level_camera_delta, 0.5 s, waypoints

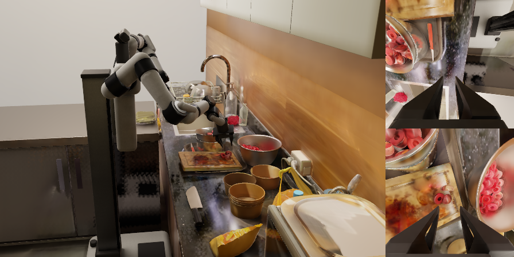R 170 739 1793, 25 95 21, 97 -22 -13, 43. L -99 687 1984, 13 99 3, -98 13 -15, 24. Camera 846, 0 34 94, 100 0 0

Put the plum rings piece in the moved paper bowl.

R503531538504503499501 L500500500500500500499
